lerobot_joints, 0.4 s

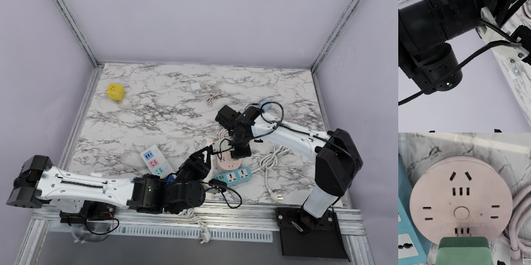R joints 49 104 78 -63 0 -50, 222 -150 88, 2 1 -100, 99 16 2, 41. L joints -90 96 72 -10 -60 80, 141 -26 258, 87 -42 -26, -7 42 -90, 43. Camera -114 -29 872, 47 3 -88, 4 -100 -1
{"right_j1.pos": 49.1, "right_j2.pos": 104.2, "right_j3.pos": 78.4, "right_j4.pos": -63.5, "right_j5.pos": 0.3, "right_j6.pos": -50.3, "right_grip.pos": 43, "left_j1.pos": -90.1, "left_j2.pos": 95.7, "left_j3.pos": 71.9, "left_j4.pos": -10.2, "left_j5.pos": -60.4, "left_j6.pos": 80.2, "left_grip.pos": 45}

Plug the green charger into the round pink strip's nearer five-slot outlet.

{"right_j1.pos": 49.0, "right_j2.pos": 106.9, "right_j3.pos": 78.5, "right_j4.pos": -63.5, "right_j5.pos": 0.4, "right_j6.pos": -50.2, "right_grip.pos": 0, "left_j1.pos": -90.1, "left_j2.pos": 95.7, "left_j3.pos": 71.9, "left_j4.pos": -10.2, "left_j5.pos": -60.4, "left_j6.pos": 80.2, "left_grip.pos": 45}
